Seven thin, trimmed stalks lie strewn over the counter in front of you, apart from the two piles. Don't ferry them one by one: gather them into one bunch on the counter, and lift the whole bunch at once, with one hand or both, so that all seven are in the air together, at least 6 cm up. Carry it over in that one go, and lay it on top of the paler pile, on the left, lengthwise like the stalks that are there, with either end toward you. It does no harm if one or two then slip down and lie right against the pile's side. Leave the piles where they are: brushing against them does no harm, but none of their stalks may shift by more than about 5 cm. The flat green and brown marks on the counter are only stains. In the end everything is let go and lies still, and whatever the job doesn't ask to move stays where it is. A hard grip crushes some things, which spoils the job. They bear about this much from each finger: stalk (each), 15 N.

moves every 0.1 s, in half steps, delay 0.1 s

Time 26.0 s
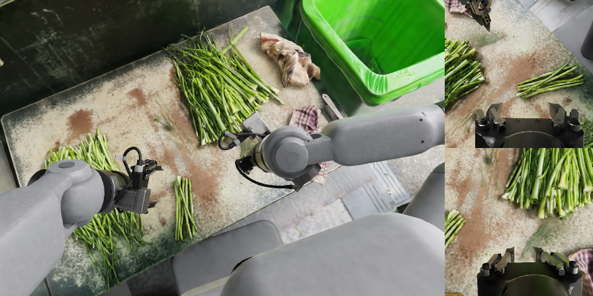C571 R512706311480594529578498562028e616616306 L459694296527594520471528408074e432552221

L525564481492572523500
L524564478492572523500e499528586
Re496484501 L522564478494572523500e491536584
Re496482501 L526562479493572521500
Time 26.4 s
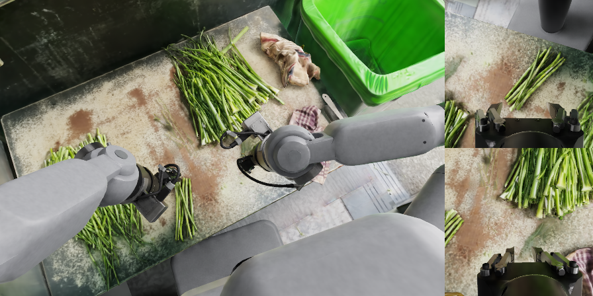C571 R513706311479594528578498562028e616616305 L465706295517598507425517436074e433556238

L523564476492572523500
L520564477494572523500e516542585
L516550478494554519500e491546565
L516534482494536513500
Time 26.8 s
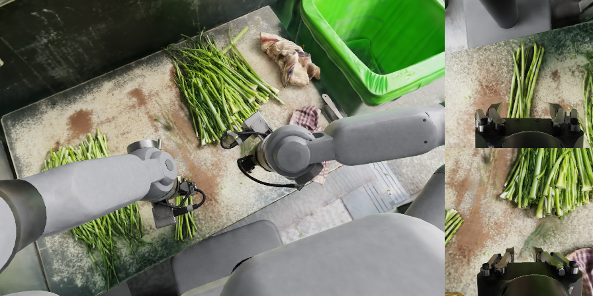C571 R513706311479594529578498562028e616615305 L471716292504600501403504475074e435562251

L506518487496518507500
Re496488501 L497510489495506503500e492512510
Re496488501 L493506489e488508504
L495504490
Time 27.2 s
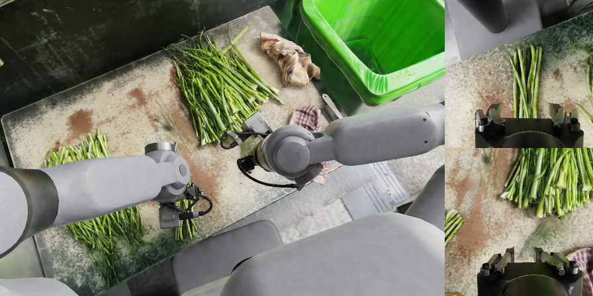C571 R513706311479594529578498562028e616613305 L473719291502600500401502486074e434566256

L495504490
L495504490
L494502492
L497502495
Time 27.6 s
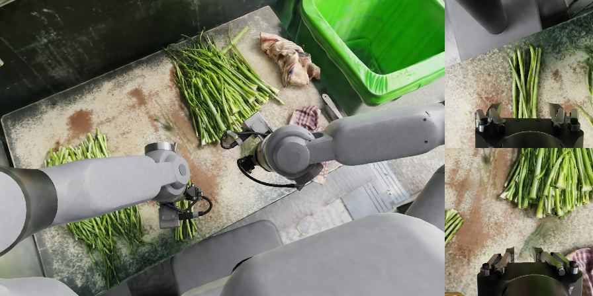C571 R513706311479594529578498562028e616613305 L473719290501600499401501486074e434566256

hold
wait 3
L498508499
L498516499
L498534499500498500500e460546527
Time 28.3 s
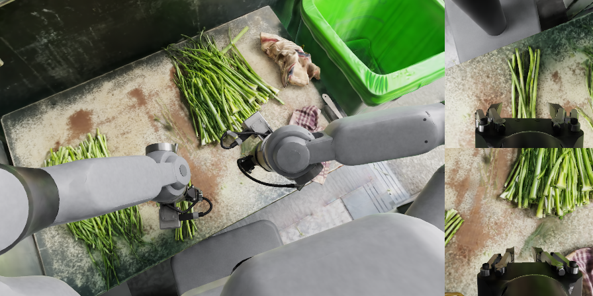C571 R513706311479594529578498562028e616613305 L473721290500600498401500486074e432569258

L500548500e446562535
L508540496
L505526497500498500500
L501516503e463536509
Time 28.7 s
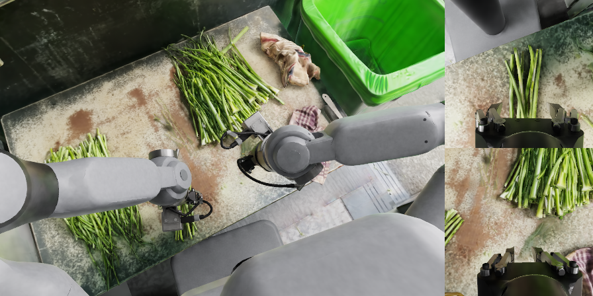C571 R513706311479594529578498562028e616613305 L472729289500600499401500485074e426577262

L502514501e454540504
L508506503501498496495
L504500501501500498495
L501498503501500498491
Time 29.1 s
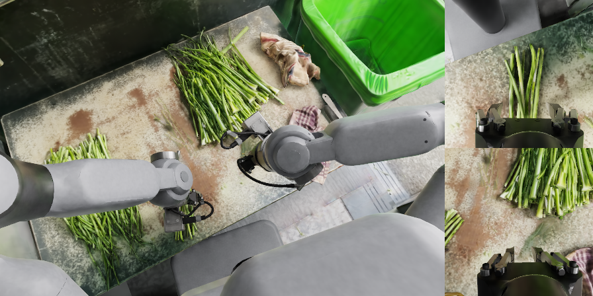C571 R513706311479594529578498562028e616613305 L472730289500600498401499484070e421582263

L501496503501500498491e473516493
L501496503500500500491e469520492
L504498501501500498491
L502498501501500498491
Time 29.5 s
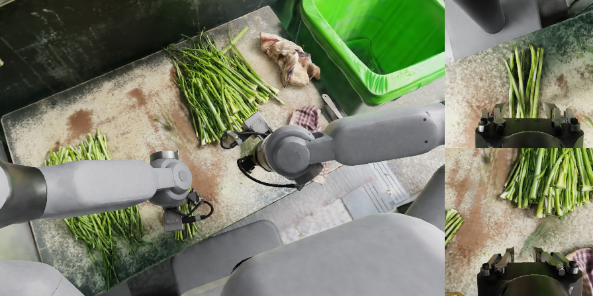C571 R513706311479594529578498562028e616613305 L473730289500600498401500485060e419583263

L497498501500500500491
L497498501499500502491
L497500501500500500491e486512498
L502500501500500500491e486512498
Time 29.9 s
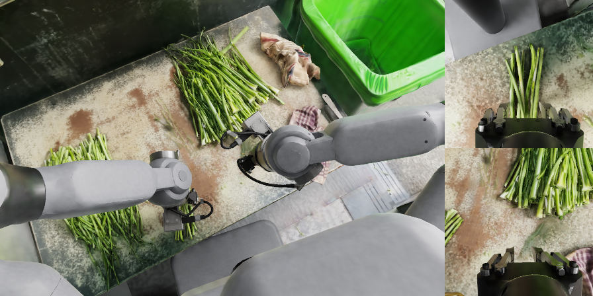C571 R513706311479594529578498562028e616613305 L472730289500600499401500485048e418583262

L500500500500500500491
L502500501500500500491
L500500500500500500491
L500500500500500500491
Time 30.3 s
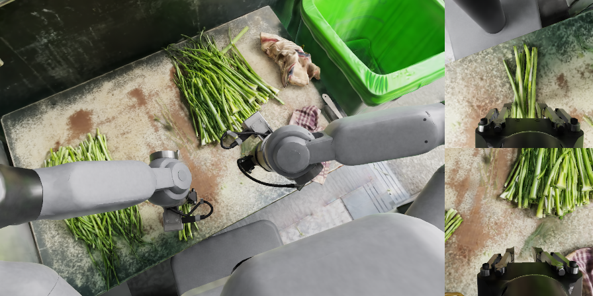C571 R513706311479594529578498562028e616613305 L472730289500600498401500485034e417585262

L500500500500500500491
L500500500500500500491
L500500500500500500491
L500500500500500500491
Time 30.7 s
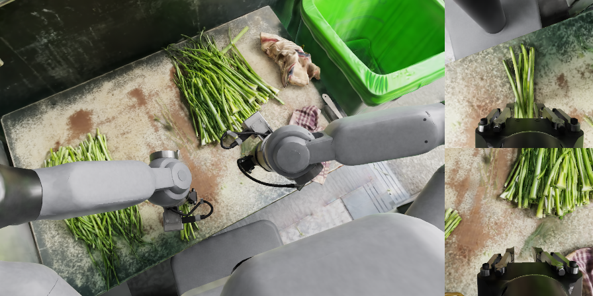C571 R513706311479594529578498562028e616613305 L472730289500600498401500485029e417585262

L500500500500500500495
L500500500500500500495
L500500500500500500495
L500492500500500500506
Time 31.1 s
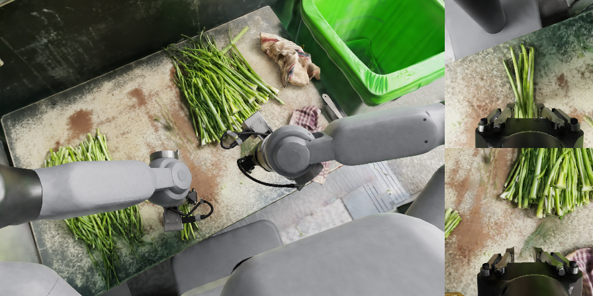C571 R513706311479594529578498562028e616613305 L473730289500600498401500485029e416584262

L500484500
L499462502
L499444502
L494426506
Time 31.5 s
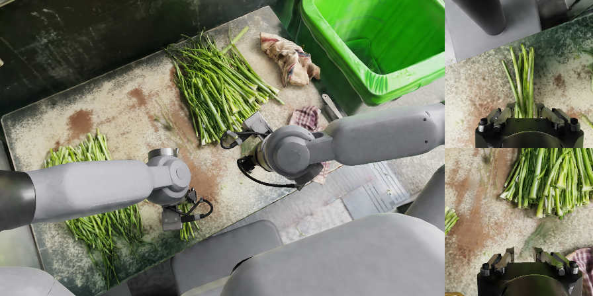C571 R513706311479594529578498562028e616613305 L472723289500600498401500485029e415580257

L487418508
L477428513
L472440516
L477460511
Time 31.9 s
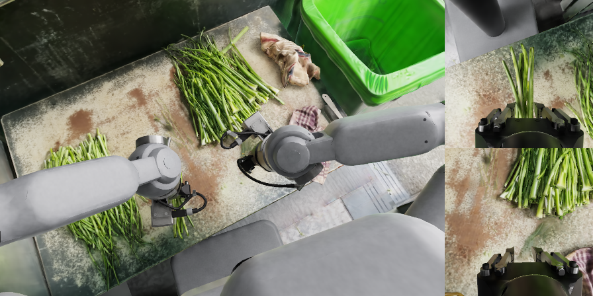C571 R513706311479594529578498562028e616613305 L469710290500600498401500485029e413574247

L482476509
L491490503
L495496503
hold
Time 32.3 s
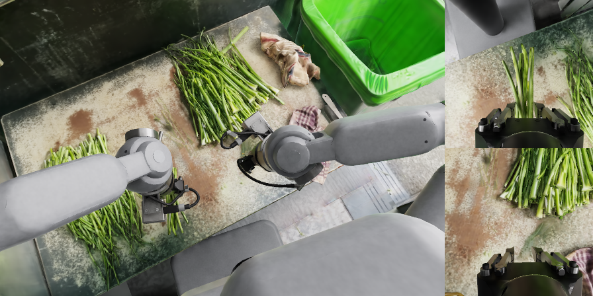C571 R513706311479594529578498562028e616613305 L467706291500600499401500485029e412572242

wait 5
L486500504499498502500
L474500508499496502500
L443500519501490504500
L417500528499484508500
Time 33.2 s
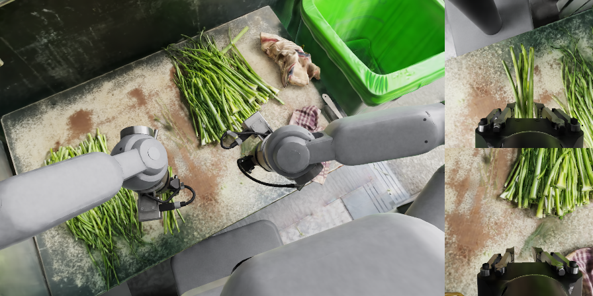C571 R513706311479594529578498562028e616613305 L461706293498600498402498482029e410572241

L391500538497480509500
L374500545496478511500
L362500549498474512500
L363500545498474512500
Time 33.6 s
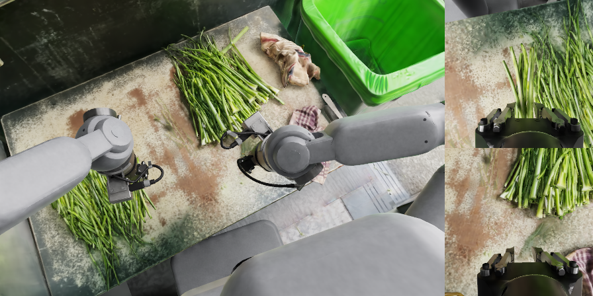C571 R513706311479594529578498562028e616613305 L436706301491599494406490467029e407574239

L375506541498476512500e499508515
L389512537496478511500e505510525
L429538523497488508500
L464562513
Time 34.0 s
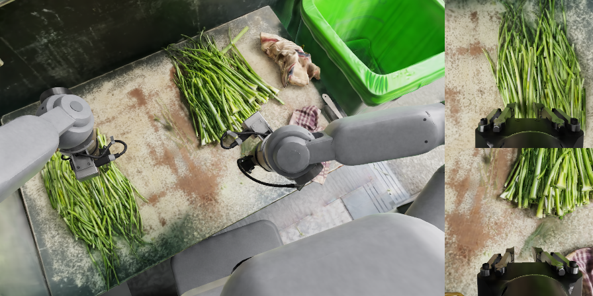C571 R513706311479594529578498562028e616613305 L415708308485599492412483455029e406577241

L492566499
L499556497
L503540499
L503528499
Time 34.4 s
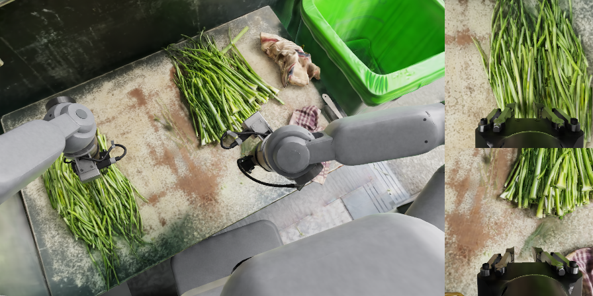C571 R513706311479594529578498562028e616613305 L412721308485598491413482454029e404583246

L501514503
L501504503
L503502503
L503502503
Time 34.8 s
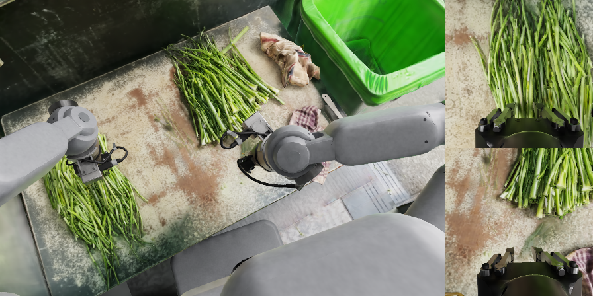C571 R513706311479594529578498562028e616613305 L412722309485598491413482454029e403585247

hold
hold
hold
hold
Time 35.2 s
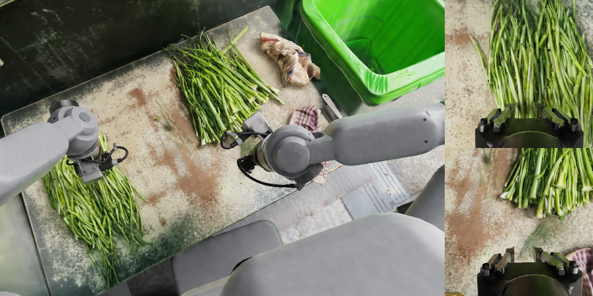C571 R513706311479594529578498562028e616613305 L412722309485598491413482455029e404585247

hold
hold
hold
L500500500500500500523
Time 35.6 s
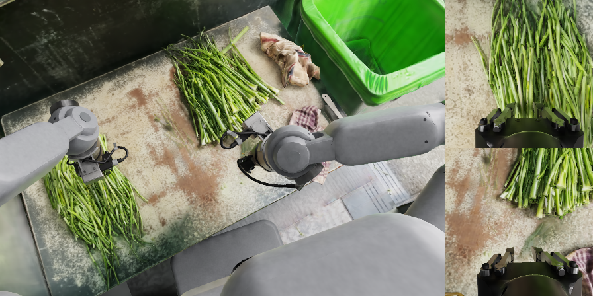C571 R513706311479594529578498562028e616613305 L412722309485598491413482455029e404585247

L500500500500500500523
L500498500500500500516
L500498500500500500505
L503488499
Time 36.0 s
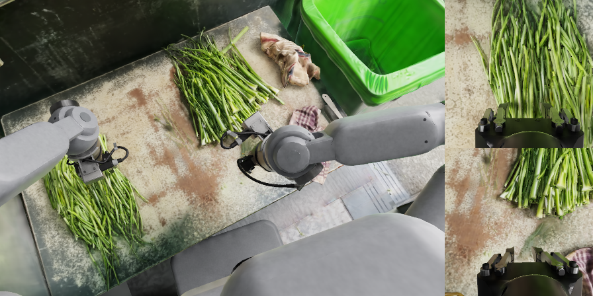C571 R513706311479594529578498562028e616613305 L412722309485598491413482455051e404584247

L506478500
L513458500
L517444499
L527432502502500501536
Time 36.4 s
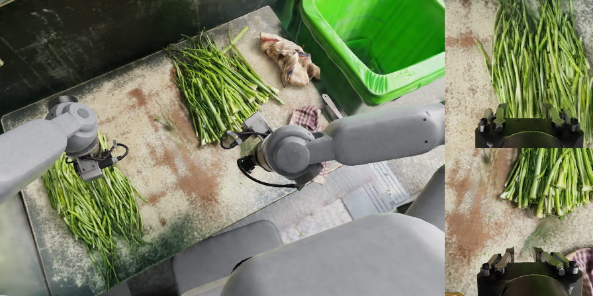C571 R513706311479594529578498562028e616613305 L414715309485598491413483454051e406580245

L535430501500500500536
L545430498500502500525
L547432499502502501508
L535450497
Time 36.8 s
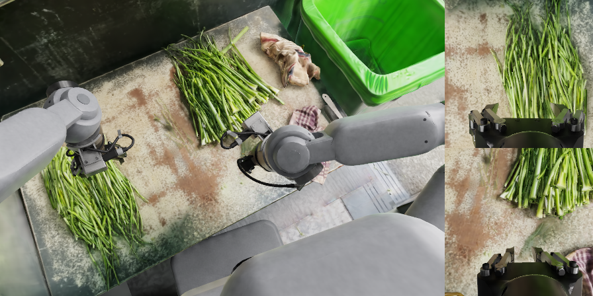C571 R513706311479594529578498562028e616613305 L423701308485599491413483454087e410573241

L520468498
L508488496
L503496497
hold
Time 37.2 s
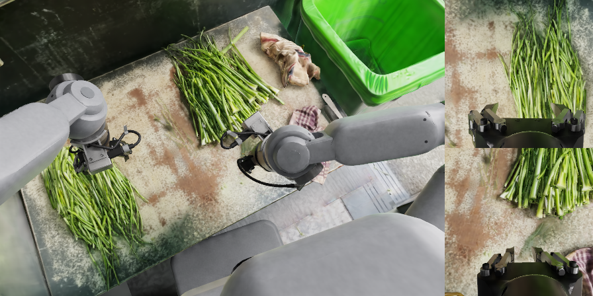C571 R513706311479594529578498562028e616613305 L425697308485599492413483455087e412570239

hold
hold
hold
hold
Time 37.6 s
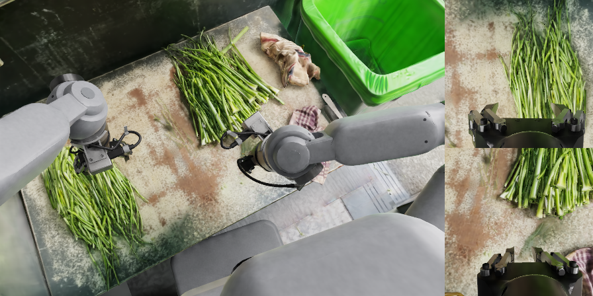C571 R513706311479594529578498562028e616613305 L425697308485599492413483455087e413569239

hold
hold
hold
hold
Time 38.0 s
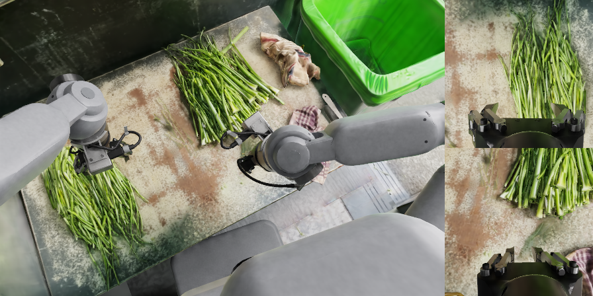C571 R513706311479594529578498562028e616613305 L425697308485599492413483455087e413569239

hold
hold
hold
hold
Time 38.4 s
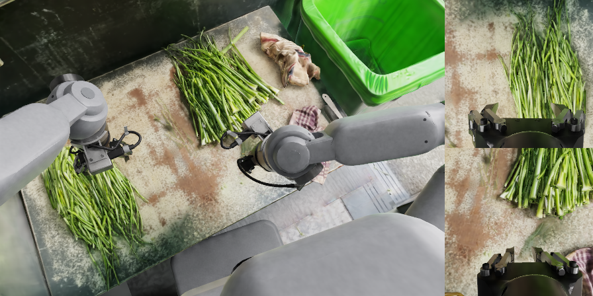C571 R513706311479594529578498562028e616613305 L425697308485599492413483455087e413569239

done
